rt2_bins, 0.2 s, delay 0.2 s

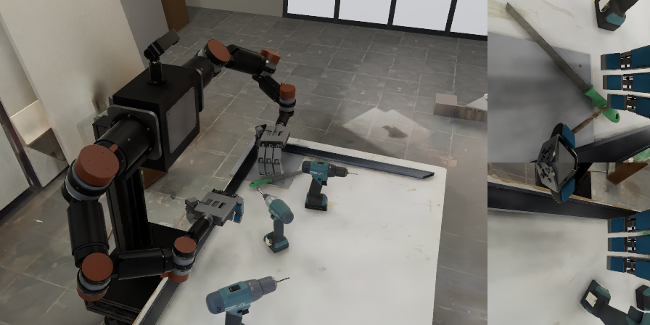R 306 -260 123, -7 3 -100, -59 -81 2, 75, tips -100 -53 143, -122 -144 145, -95 -162 142, -67 -177 139. L 350 234 60, 10 -4 -99, 54 -84 9, 64, tips -101 56 141, -117 143 143, -83 148 140, -51 156 134. Camera 871 -1475 1294, -28 78 -56, 94 34 0

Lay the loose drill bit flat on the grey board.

0 128 128 128 128 128 128 117 128 128 128 128 128 128 128 128 128 128 128 128 127 137 127 128 128 131 143 128 128 128 128 128 128 128 128 128 128 128 128
